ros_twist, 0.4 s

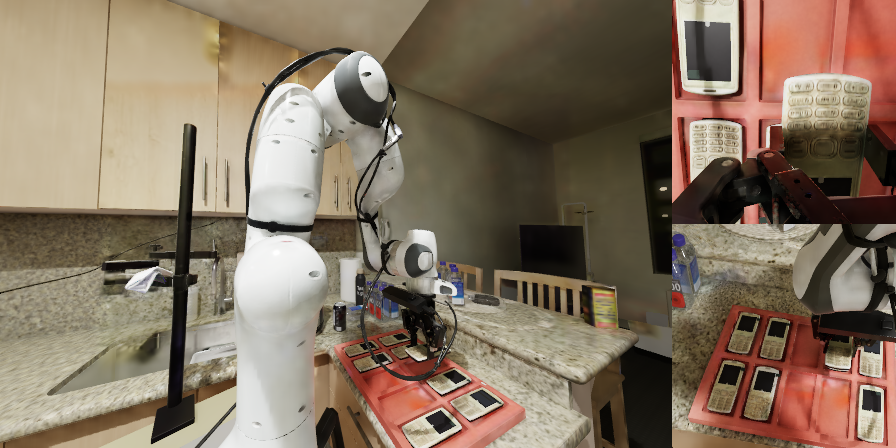R 431 -18 128, -2 2 -100, 28 96 1, 55. Camera -126 -287 467, 65 76 5, 76 -65 -1

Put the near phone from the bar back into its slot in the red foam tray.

twist: {linear: {x: -0.114, y: 0.035, z: -0.122}, angular: {x: -0.01, y: -0.01, z: 0.00}}
gripper: {position: 0.040}
